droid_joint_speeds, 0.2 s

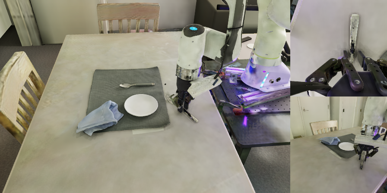R joints 0 17 14 -154 -29 170 101, 364 138 14, -1 0 -100, 86 51 -1, 30. Camera 576 875 689, -6 -77 -63, -100 7 0

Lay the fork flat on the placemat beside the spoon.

[0.01, 0.01, -0.02, 0.01, -0.02, 0.01, 0.02, 1.00]
